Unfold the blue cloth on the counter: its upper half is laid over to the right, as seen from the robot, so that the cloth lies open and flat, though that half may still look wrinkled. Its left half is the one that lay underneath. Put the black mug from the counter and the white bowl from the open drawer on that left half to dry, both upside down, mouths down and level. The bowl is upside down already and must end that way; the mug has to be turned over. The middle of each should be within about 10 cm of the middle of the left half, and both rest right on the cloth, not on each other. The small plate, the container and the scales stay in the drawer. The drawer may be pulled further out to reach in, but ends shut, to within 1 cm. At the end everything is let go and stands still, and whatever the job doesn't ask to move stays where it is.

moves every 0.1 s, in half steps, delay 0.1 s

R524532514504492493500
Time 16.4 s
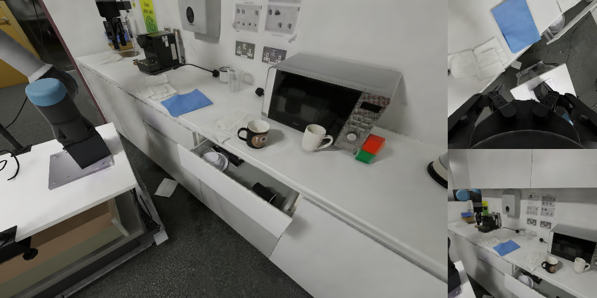C543 R385553474499600497512497401085

R545562529506482485500
R573602545510472478500
R593632559512464472500
R604652568514458469500
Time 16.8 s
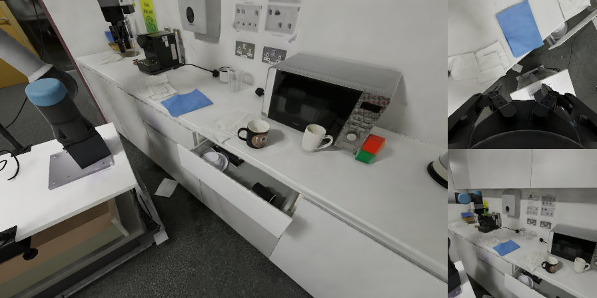C543 R390558477504600500518499402085

R611662572515456467500
R611668575516454465500
R613670576516454465500
R611670575517454464500
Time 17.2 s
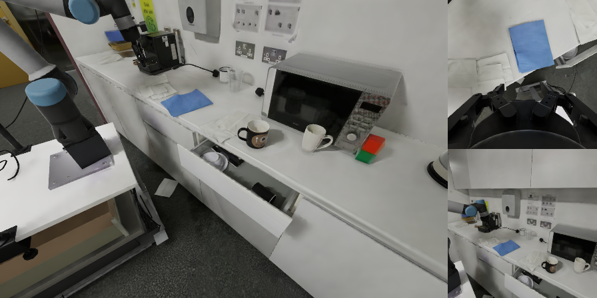C543 R404576485518598508535501406085

R610670574516454465500
R597650564514458469500
R584632554512464472500
R555594537508474482500
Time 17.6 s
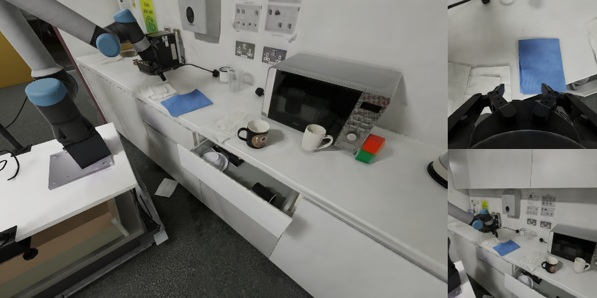C543 R418595495530594519552501415085

R533564522504484489500
R514538511501492494500
R505524503
R498514499
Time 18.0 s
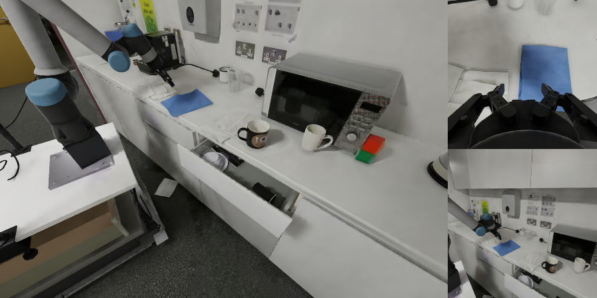C543 R424604499534591524559499419085

R497510498
R495508497
R496506500
R496504500
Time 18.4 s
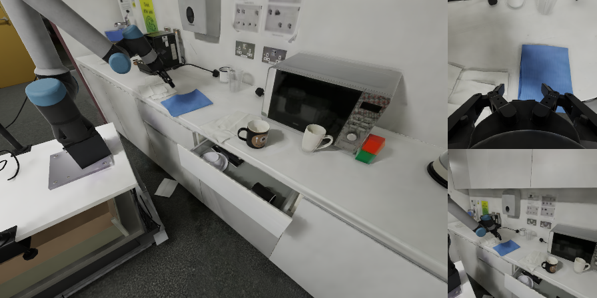C543 R424605498535591524559499420085

R498500499
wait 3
R515528506
R530558513502502501500
R533576515
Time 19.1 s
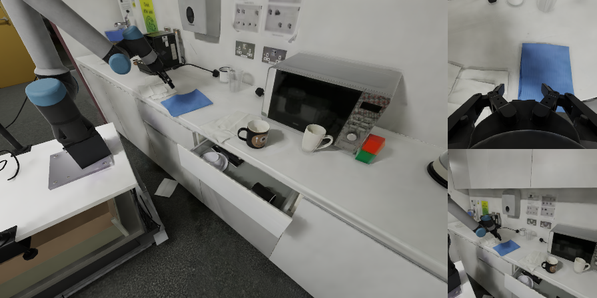C543 R424606498534591524560499420085

R535584516500504500500
R528582512
R520576509
R513556505
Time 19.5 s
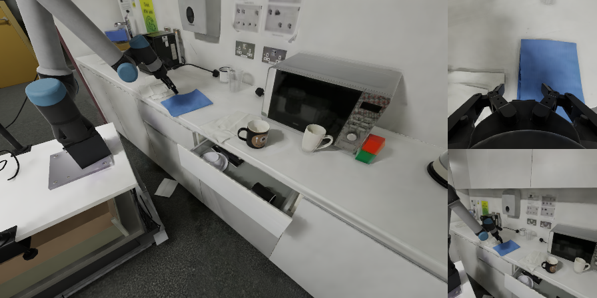C543 R427616500534591524559499419085

R507536504
R505520503
R503510502
R503506502
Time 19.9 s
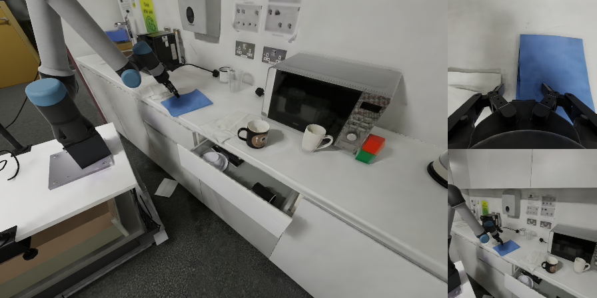C543 R428621500534591523558499419085

hold
hold
hold
hold
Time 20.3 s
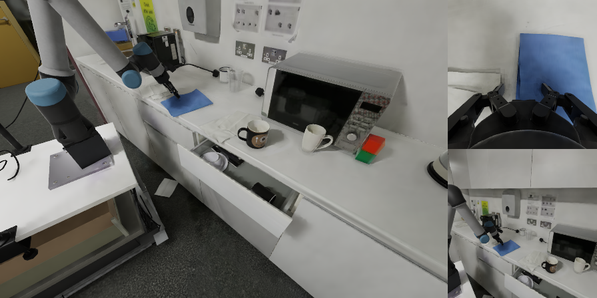C543 R428622500534591523558499419085

hold
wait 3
R500498500500500500460
R500498500500500500460
R500498500500500500460
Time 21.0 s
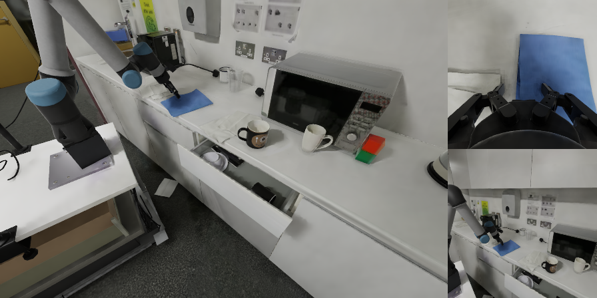C543 R429622501534591523558499419085

hold
R500498500500500500460
R502498501501500498460
R502496501501500498460
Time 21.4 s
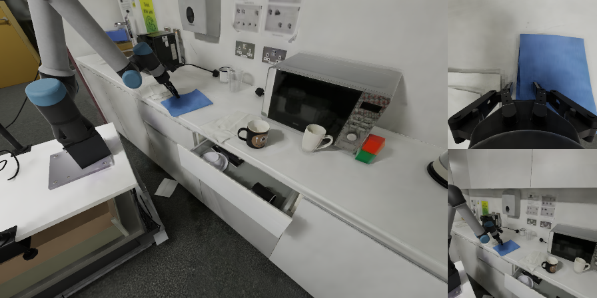C543 R428622501534591523558499419046

R502496501501500498460
R502498501500500500460
R500498500500500500472
R500500500500500500486
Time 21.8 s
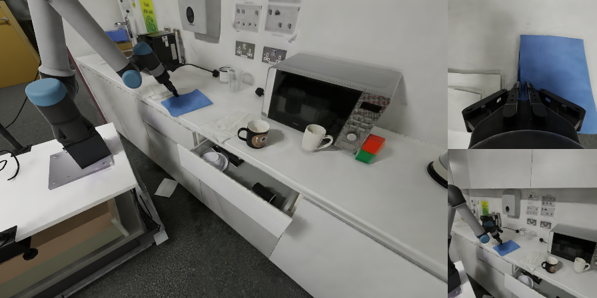C543 R429622501535591524558499419011

R500500500500500500491
R500500500500500500491
R505464491505500503491
R511426486509500508491
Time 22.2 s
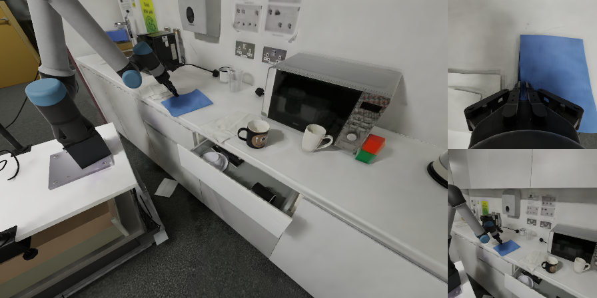C543 R429621501535591524558499419009

R522388467520500514491
R533360452527500521491
R546352434536500526491
R557350420541500529491
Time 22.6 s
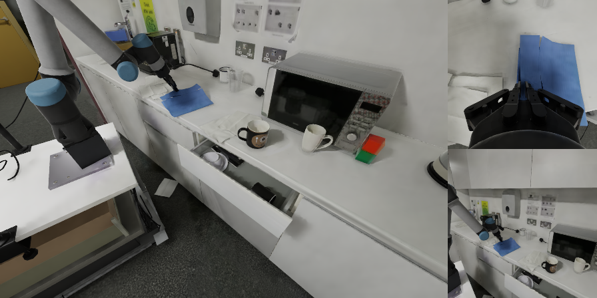C543 R431610498530591530558507419009

R568362401543500530491
R578374388544500531491
R586394374545500529491
R594412365544502528491
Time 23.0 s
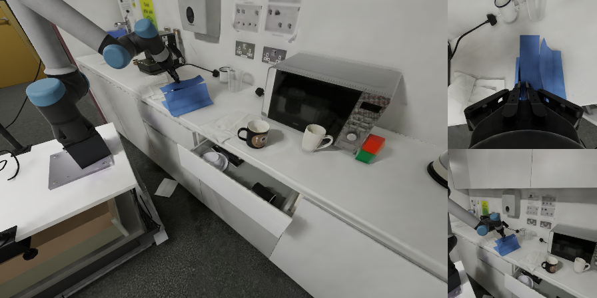C543 R439594487518587545556528422009

R599440356542502527491
R605464350539502525491
R606498349535502523491
R605524350532502521491
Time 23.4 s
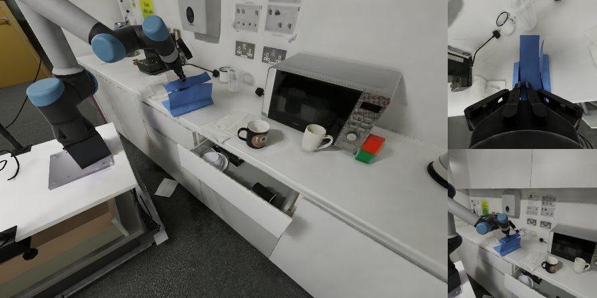C543 R450585471509580559551547429009

R600558359527500518491
R593584367523500516491
R578598388518500513491
R565604406513500510491
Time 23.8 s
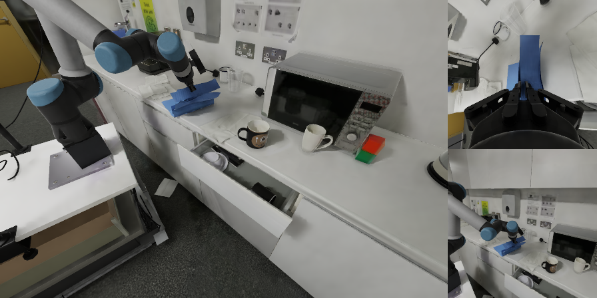C543 R462590454503573568547559435009

R550602427509500505491
R539598442505500503491
R526574460
R516552472
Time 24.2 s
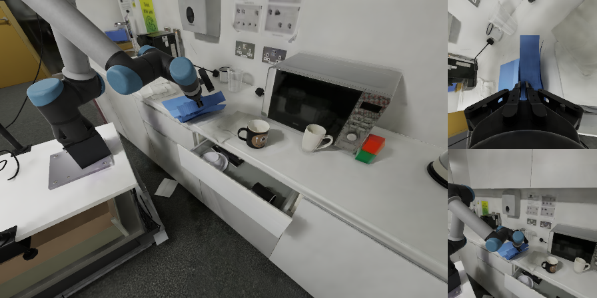C543 R469602445501570571546563437009

R509532485
R505518491
R503512495
R503508495
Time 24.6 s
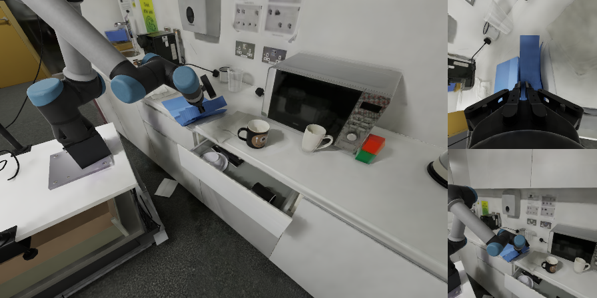C543 R470606443501570571546563437008

R502508497
R500504496
hold
hold
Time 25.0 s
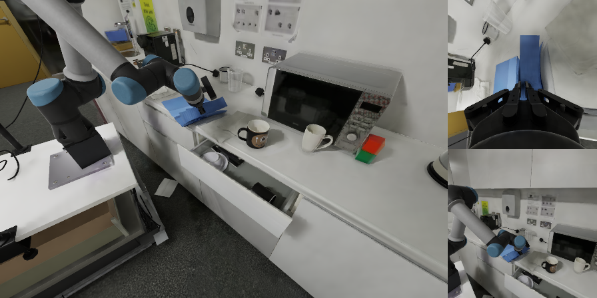C543 R470607442500570571545564438008

hold
R499498502500500500525
R499498502500500500525
R492470482500500500525
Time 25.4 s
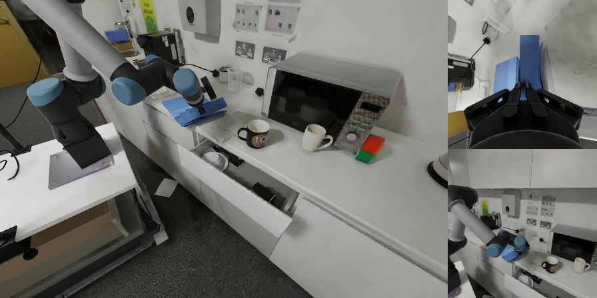C543 R470607442501570571545563437008

R486444461500500500525
R485424431491498499540
R488410407483494497540
R502424378463484492540
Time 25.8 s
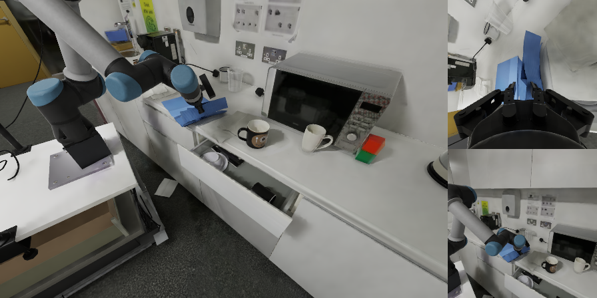C543 R469602438500571571545563437033

R517440357442474489540
R533462343426466484540
R545478334415460482528
R552486329409458481514
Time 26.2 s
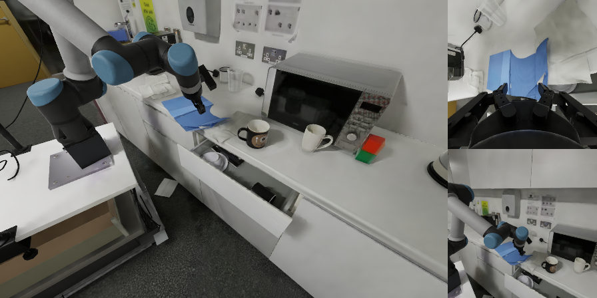C543 R470596422497584555554548430072

R557490329406456482511
R554494346414460484507
R550496365423464485500
R535496405443474490500
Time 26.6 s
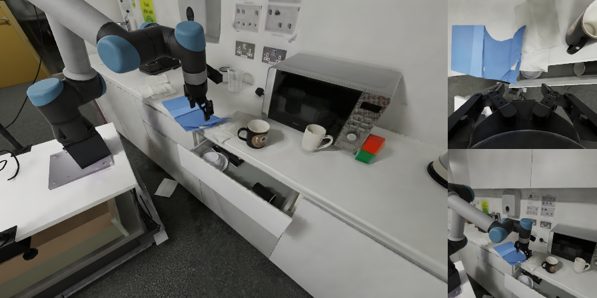C543 R476595402497598520569516429084

R524496440465484493500
R514498469480490495500
R508498486490496497500
R505500496
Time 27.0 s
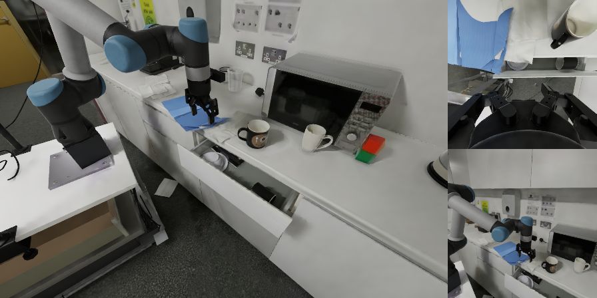C543 R480595392500600501575501433085

hold
R501502503
R500502504
R498502503
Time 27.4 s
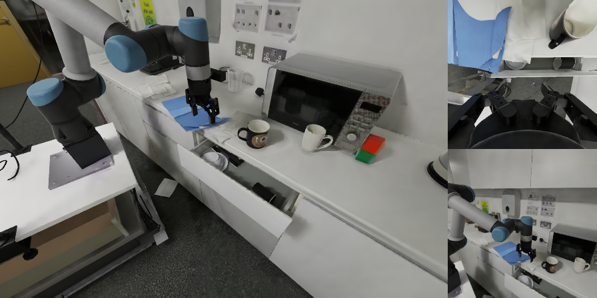C543 R480594391501600499575499434085

R498502503
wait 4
R500544500505500499500
R501586498509500493500
R502638497513500489500
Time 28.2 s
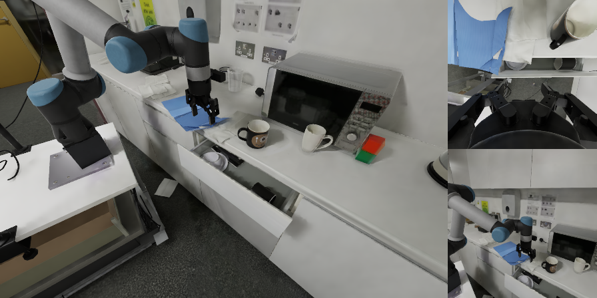C543 R480596392501600500575500434085

R503676495518500485500
R503696495519500483500
R503706495519500483500
R502692497515500486500
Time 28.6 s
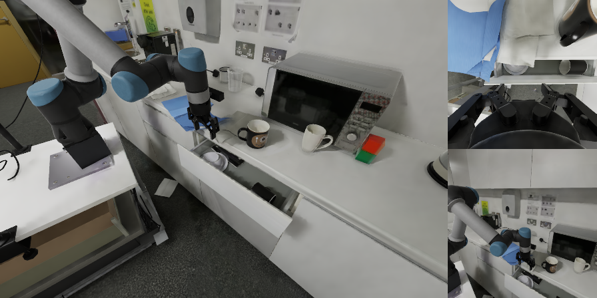C543 R481615392506600507575500434085

R502678497511500490500
R503662499506500494500
R503652499
R494620490
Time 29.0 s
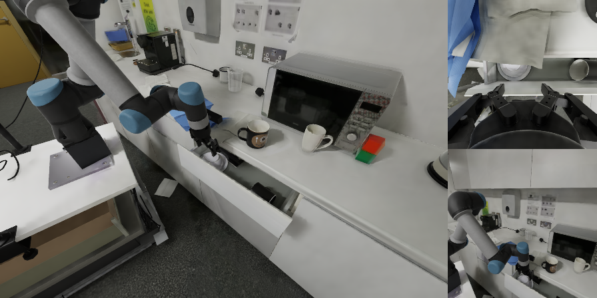C543 R481637392510599512575500434085

R486594480
R474560466
R462536454
R449518437
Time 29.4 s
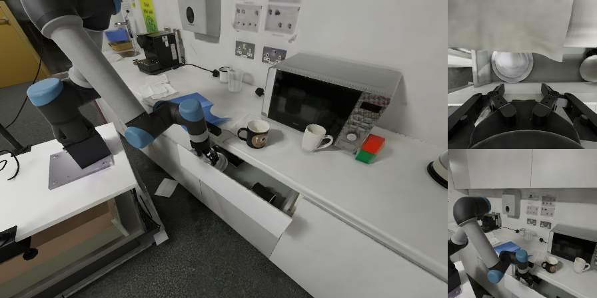C543 R480649391511599513575500434085

R434510424
R425506414
R420500407
R420498407
